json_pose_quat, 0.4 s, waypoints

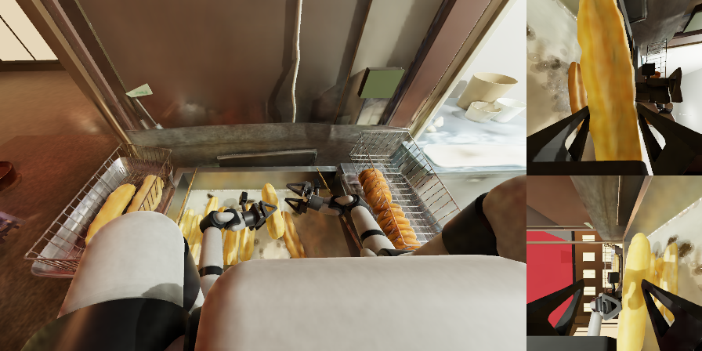R 519 -35 244, 44 90 0, -1 0 -100, 90. L 458 38 199, 44 -81 -38, 3 -41 91, 68. Base. Camera 63 63 841, 68 0 -73, -1 -100 -2
{"right": {"position": [0.519, -0.035, 0.244], "rotation": [0.690, -0.688, 0.162, -0.157], "gripper": 0.090}, "left": {"position": [0.458, 0.038, 0.199], "rotation": [0.525, 0.820, 0.138, 0.183], "gripper": 0.068}, "base": [0.000, 0.000, 0.000]}

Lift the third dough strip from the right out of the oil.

{"right": {"rotation": [0.693, -0.685, 0.164, -0.157]}, "left": {"position": [0.468, 0.038, 0.224], "rotation": [0.633, 0.743, 0.146, 0.162], "gripper": 0.067}}
